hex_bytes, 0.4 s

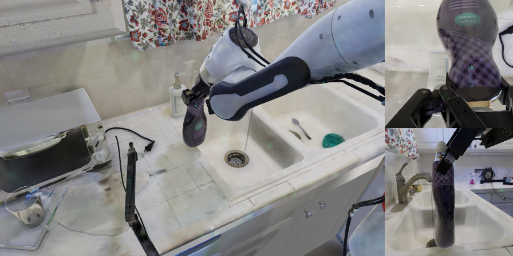R 8 536 782, -31 83 47, -84 -1 -55, 54. Camera 957, 0 64 77, 100 0 0

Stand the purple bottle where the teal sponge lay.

9459D072A8207F0814D99
